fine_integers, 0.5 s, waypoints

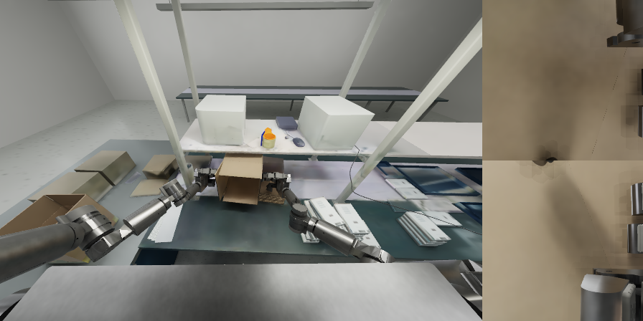R 605 -143 247, 26 95 18, -55 0 83, 59, tips -59 -57 142, -75 -126 141, -49 -141 138, -5 -90 65. L 631 123 249, 5 -98 21, 62 -13 -77, 62, tips -58 77 133, -69 144 127, -48 173 130, -11 105 32. Base. Camera 56 1 860, 76 0 -65, -1 -100 0
60521,-14336,24739,-2431,16769,18526,5860,-5891,-5721,14231,-7478,-12583,14121,-4903,-14081,13794,-548,-9024,6473,63055,12281,24949,5095,16196,-19609,6158,-5847,7660,13337,-6866,14427,12724,-4771,17288,12987,-1107,10486,3240,0,0,0

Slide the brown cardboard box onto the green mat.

60530,-14354,24743,-2423,16764,18525,6251,-5892,-5746,14218,-7481,-12587,14123,-4922,-14118,13809,-558,-8998,6384,63053,12280,24951,5100,16176,-19627,6135,-5841,7657,13338,-6872,14442,12729,-4768,17283,12987,-1109,10486,3231,-2375,85,0
